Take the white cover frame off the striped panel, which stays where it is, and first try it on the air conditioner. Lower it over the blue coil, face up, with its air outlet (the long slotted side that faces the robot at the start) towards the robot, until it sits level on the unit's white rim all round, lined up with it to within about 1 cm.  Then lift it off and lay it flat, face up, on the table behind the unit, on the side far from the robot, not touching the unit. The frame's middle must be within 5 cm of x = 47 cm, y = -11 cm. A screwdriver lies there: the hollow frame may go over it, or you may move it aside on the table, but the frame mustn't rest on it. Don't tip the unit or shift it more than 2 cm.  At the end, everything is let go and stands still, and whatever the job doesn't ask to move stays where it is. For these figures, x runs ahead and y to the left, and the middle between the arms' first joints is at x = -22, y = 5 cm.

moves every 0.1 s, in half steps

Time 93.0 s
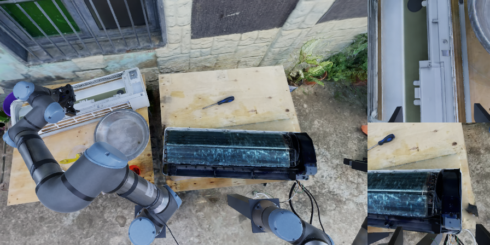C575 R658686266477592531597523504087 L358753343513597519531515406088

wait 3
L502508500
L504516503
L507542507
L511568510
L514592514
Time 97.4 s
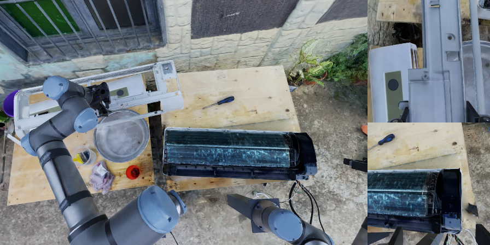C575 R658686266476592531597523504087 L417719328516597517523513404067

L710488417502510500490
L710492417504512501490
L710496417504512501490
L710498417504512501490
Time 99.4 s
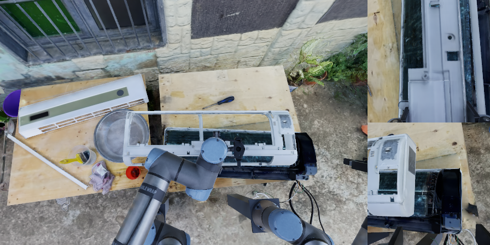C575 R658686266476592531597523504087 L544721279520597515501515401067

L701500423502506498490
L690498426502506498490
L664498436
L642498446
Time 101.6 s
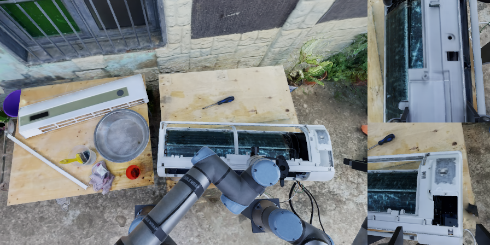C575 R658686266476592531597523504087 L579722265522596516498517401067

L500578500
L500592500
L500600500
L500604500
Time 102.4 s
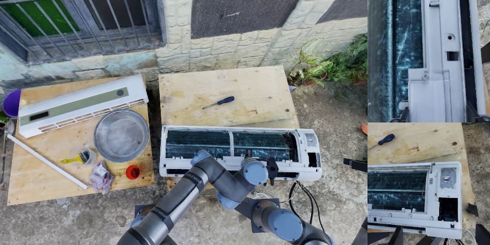C575 R658686266476592531597523504087 L579743265522596516498517401067

L500556498
L500548500
L500534500
L500524500
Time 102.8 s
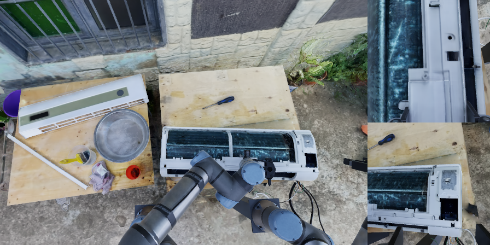C575 R658686266476592531597523504087 L579748265522596516498517401067

L500516500498502500521
L498510500498502500521
L500506500498502500521
L498502500498500500521
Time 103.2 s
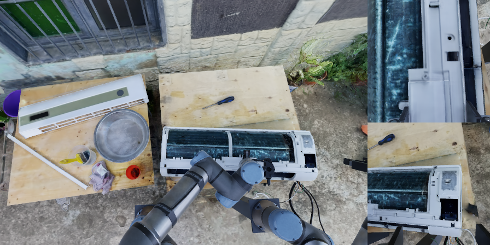C575 R658686266476592531597523504087 L579750265522596515497516401078

L498500498498500500518
L498500498
hold
hold
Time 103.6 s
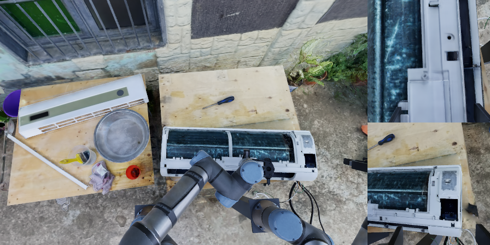C575 R658686266476592531597523504087 L579750265522596515497515401087

hold
hold
hold
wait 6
L502500502502500500460
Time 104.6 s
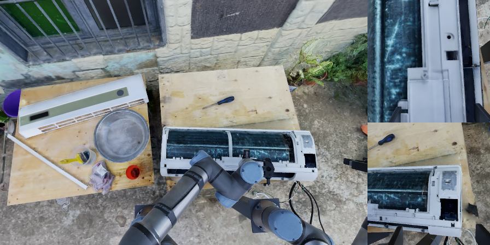C575 R658686266476592531597523504087 L579750265522596515497515401087

L502500500502500500460
L500500500500500500460
hold
L500500500500500500460
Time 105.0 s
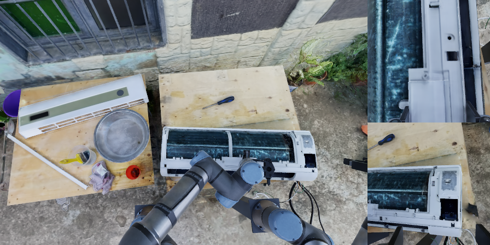C575 R658686266476592531597523504087 L579750265522596515497516401068

L500502500500500500460
L500494500500500500460
L500486500500500500460
L500464500
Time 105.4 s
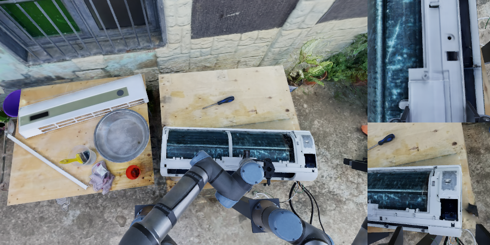C575 R658686266476592531597523504087 L579749265522596515497516401067

L500444500
L500420500
L500402500
L500382500
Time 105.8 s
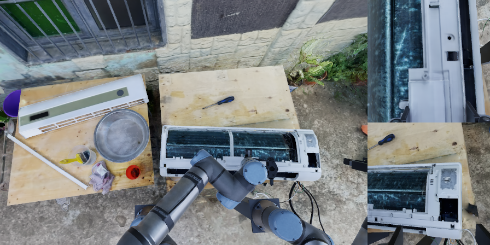C575 R658686266476592531597523504087 L579741265522596515497516401067

L500366500
L500370514
L499378528
L497402566
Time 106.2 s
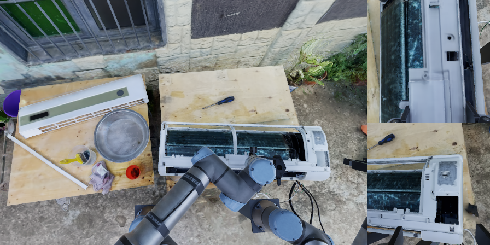C575 R658686266476592531597523504087 L580726266522596515497516401066

L496422601
L494446637498498500490
L494468663
L493482681498494502490
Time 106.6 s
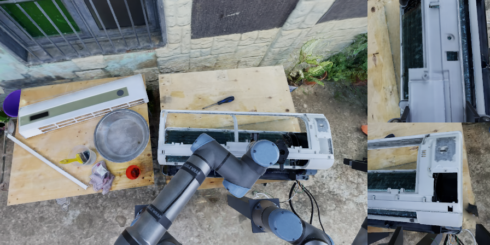C575 R658686266476592531597523504087 L579719281522596515498516401066

L493492691498494500490
L492496697500494500490
L492500701500494500490
L492500701500492500490
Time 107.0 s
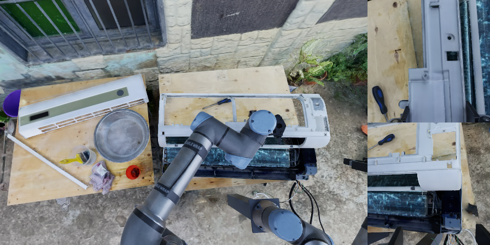C575 R658686266476592531597523504087 L579718304521596515500516401066

L492502701498492500490
L492504701498492500490
L492504701498492500490
L491522695498494500490
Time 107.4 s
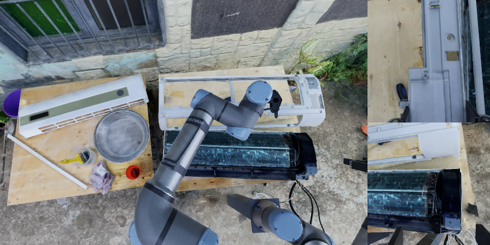C575 R658686266476592531597523504087 L578718328521597516503515401066

L492538687498494500490
L492572661
L494600639498494500490
L494634600
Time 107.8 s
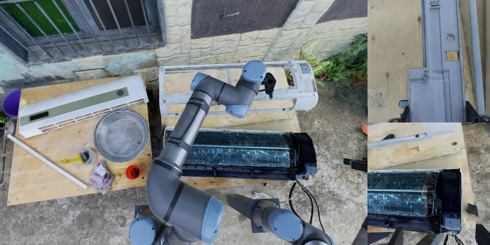C575 R658686266476592531597523504087 L577725348520597515506515401066

L496660572
L497674544
L496682524
L496666512
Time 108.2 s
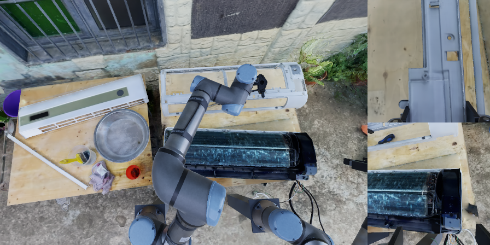C575 R658686266476592531597523504087 L577742355520597516507515401066

L497648506
L498620502
L498596502
L498572500
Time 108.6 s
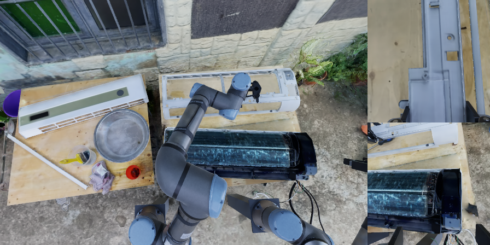C575 R658686266476592531597523504087 L577760355520597516507514401066

L498556500
L496538499
L498524502
L498514502
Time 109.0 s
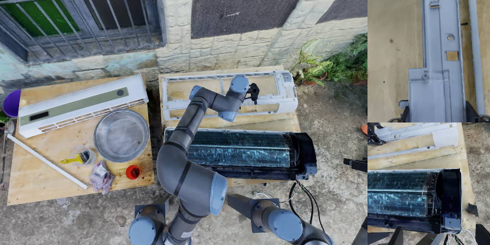C575 R658686266476592531597523504087 L577765355520597516507514401066

L498508502
L498506502
L498506500
L498504500
L498504500
L498504500
L498504500
hold
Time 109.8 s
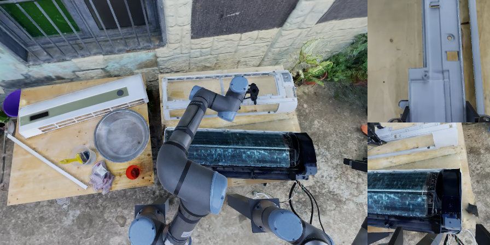C575 R658686266476592531597523504087 L577766356521597516507515401066

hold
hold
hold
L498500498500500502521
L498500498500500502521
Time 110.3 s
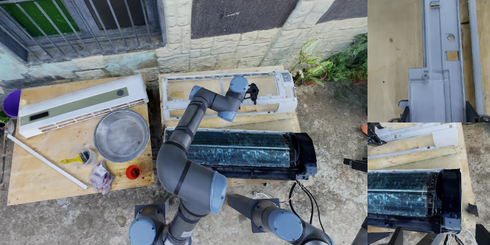C575 R658686266476592531597523504087 L577766356521597515507514401066

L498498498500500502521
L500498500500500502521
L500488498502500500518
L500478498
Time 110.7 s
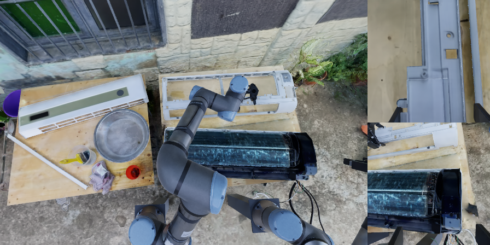C575 R658686266476592531597523504087 L576766355520597515507514401087

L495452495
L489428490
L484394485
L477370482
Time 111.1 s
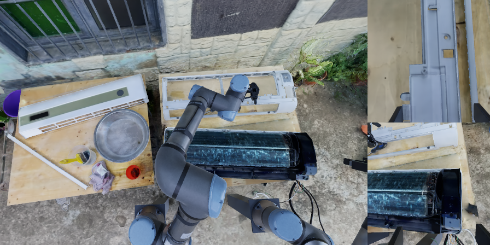C575 R658686266476592531597523504087 L575760354519597515507514401087

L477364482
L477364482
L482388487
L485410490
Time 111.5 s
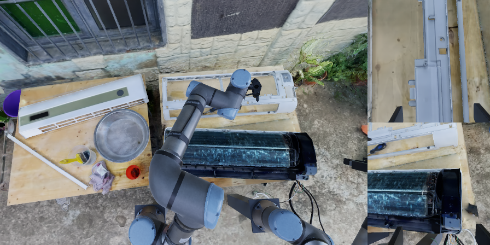C575 R658686266476592531597523504087 L572746352519597515507514401087

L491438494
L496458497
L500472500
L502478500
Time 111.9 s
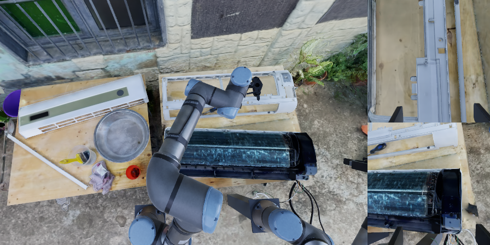C575 R658686266476592531597523504087 L571741351519597515507514401087

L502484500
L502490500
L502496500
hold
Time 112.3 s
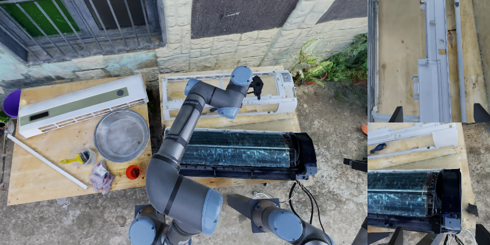C575 R658686266476592531597523504087 L571739351520597516507515401087

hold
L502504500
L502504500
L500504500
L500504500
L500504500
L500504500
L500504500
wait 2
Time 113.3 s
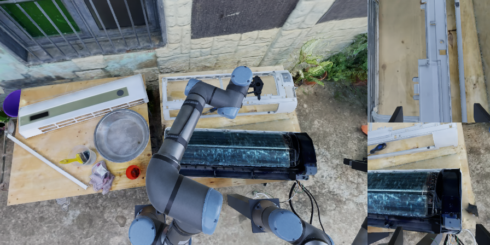C575 R658686266476592531597523504087 L571739351520597516507515401087

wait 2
L500506500
L502514502
L507536507
L511556510
L518582515
L521602518498500498500
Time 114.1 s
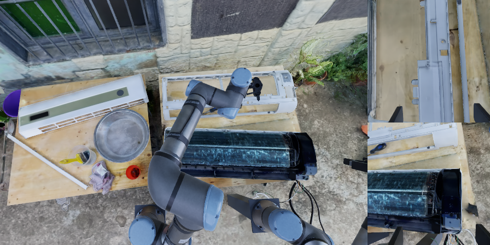C575 R658686266476592531597523504087 L572744352520597516507515401087

L523610518
L523612518
L520598515
L518584513
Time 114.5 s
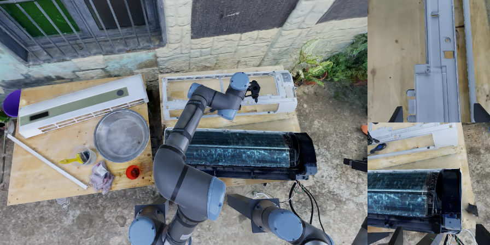C575 R658686266476592531597523504087 L575758355521597515507514401087

L513566508
L511552506
L508534503
L504522501
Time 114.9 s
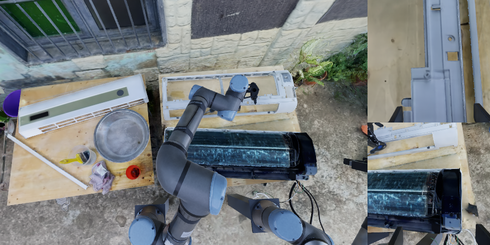C575 R658686266476592531597523504087 L577764356521597515507514401087

L502512500500500500460
L500508500500500500460
L500506500500500500460
L500504500
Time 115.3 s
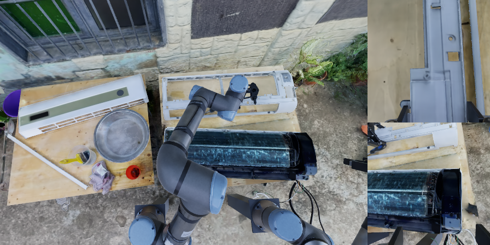C575 R658686266476592531597523504087 L577765356521597515507514401070

L500502500500500500460
L500502500500500500460
L500502498500500500460
L500502498500500500460
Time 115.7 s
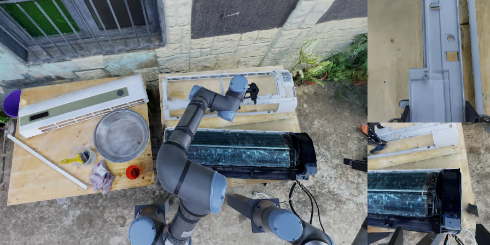C575 R658686266476592531597523504087 L577765356521597516507514401067

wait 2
L498496498
L498488498
L499476492
L500464486
L501466470
L503472458
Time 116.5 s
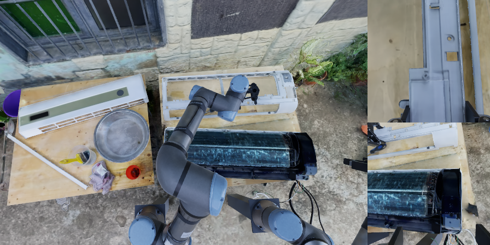C575 R658686266476592531597523504087 L577763354521597515507514401066

L502490460
L501508466
L501516480
L502518488
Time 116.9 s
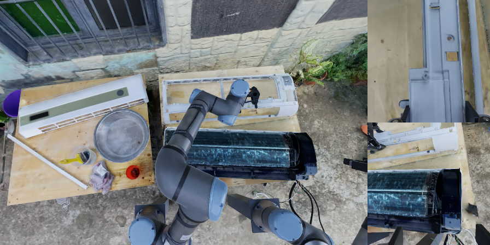C575 R658686266476592531597523504087 L577764350521597515507514401066

L501512496
L500506498
hold
hold
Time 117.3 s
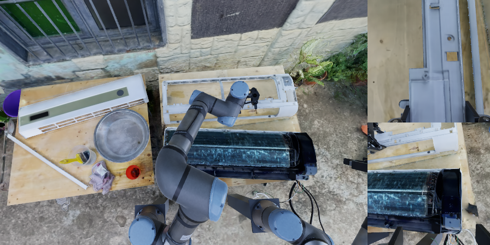C575 R658686266476592531597523504087 L577765349521597516507514401066

hold
hold
L498502498500500502521
L498500498500500502521
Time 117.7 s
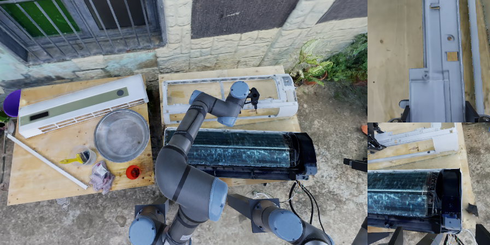C575 R658686266476592531597523504087 L577765349521597516507515401066

L498500498500500502521
L498500498500500500521
L498490498500500500518
L496482497
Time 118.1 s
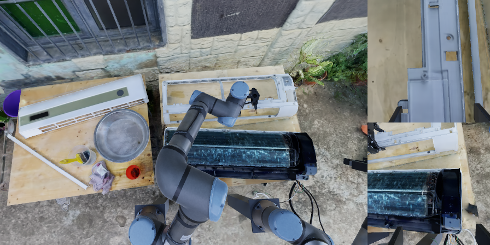C575 R658686266476592531597523504087 L577766349520597516507514401087

L491456494
L485430490
L478398486
L472374483
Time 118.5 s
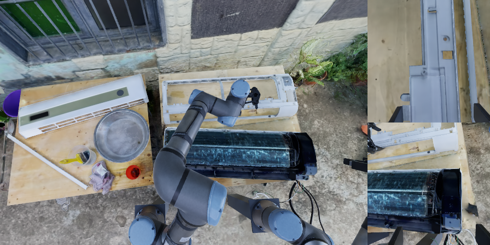C575 R658686266476592531597523504087 L576759348520597515507514401087

L473368481
L472368483
L478392486
L482414489
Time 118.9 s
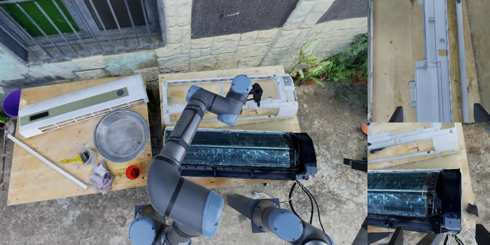C575 R658686266476592531597523504087 L573745346520597515507514401087

L487442494
L492462497
L496476499
L498484502
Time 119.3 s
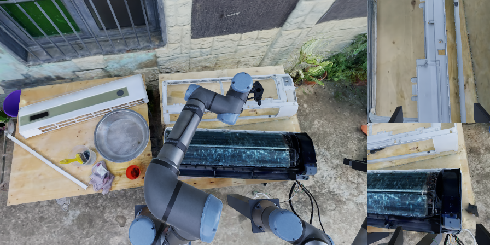C575 R658686266476592531597523504087 L572740345520597515507514401087

L498488502
L498492502
hold
hold
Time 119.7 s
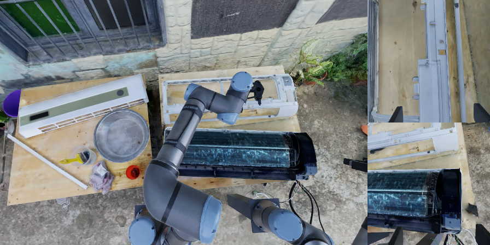C575 R658686266476592531597523504087 L572739345521597516507515401087

hold
L502504500
L502504500
L502504500
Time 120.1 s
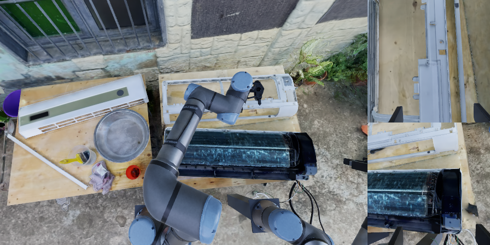C575 R658686266476592531597523504087 L572738345521597516507515401087

L502504500
L500504500
L500504500
L500504498
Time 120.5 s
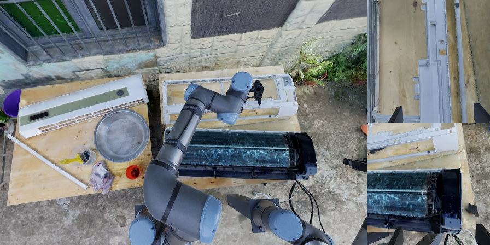C575 R658686266476592531597523504087 L572739345521597516507515401087

hold
hold
hold
hold
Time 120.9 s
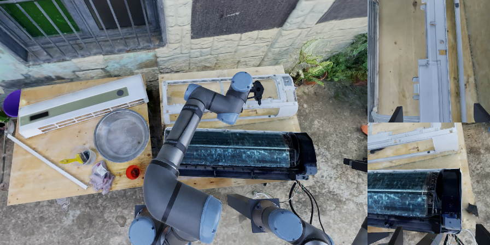C575 R658686266476592531597523504087 L572739345521597516507515401087

done
